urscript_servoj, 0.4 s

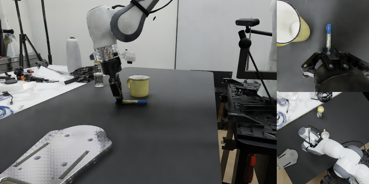R joints 10 44 11 -96 -12 127 4, 585 194 23, -20 -11 -97, -38 92 -3, 44. Camera 255 865 283, 34 -90 -29, -94 -35 0
servoj([0.1733, 0.7734, 0.1834, -1.6800, -0.2034, 2.2242, 0.0712])
rq_move(129)

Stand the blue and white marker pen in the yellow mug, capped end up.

servoj([0.1609, 0.7074, 0.1879, -1.7914, -0.2057, 2.2946, 0.0679])
